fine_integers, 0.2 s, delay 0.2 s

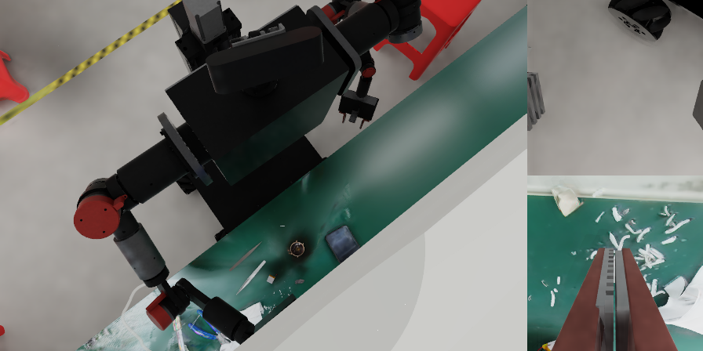R 476 -244 29, 0 0 -100, 6 -100 0, 1. L 106 442 -321, 30 -17 -94, -84 -52 -17, 70. Base. Head -18 52. Camera 275 -150 1104, -14 10 -98, 58 81 0
47567,-24427,2920,31398,997,-40,80,10560,44200,-32129,26778,-15441,5517,7000,0,0,0,-3128,9069

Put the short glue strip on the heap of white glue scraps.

47410,-24328,1891,31409,1018,-78,0,10558,44173,-32140,26777,-15436,5519,7000,-15,-22,4,-3133,9054
